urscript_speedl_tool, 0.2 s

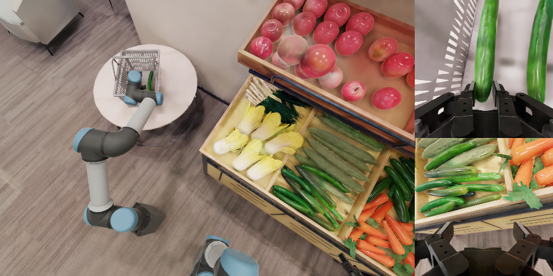R 552 914 -163, 2 74 67, 70 47 -54, 85. L -502 1201 840, -30 90 31, 95 25 20, 23. Camera 1298, 0 93 37, 100 0 0

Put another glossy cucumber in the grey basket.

speedl(in_tool([0.000, 0.000, 0.000, 0.00, 0.00, 0.00]), a=5) # right
rq_move(0) # right
speedl(in_tool([-0.008, -0.006, 0.060, 0.02, 0.01, -0.09]), a=5) # left
rq_move(255) # left
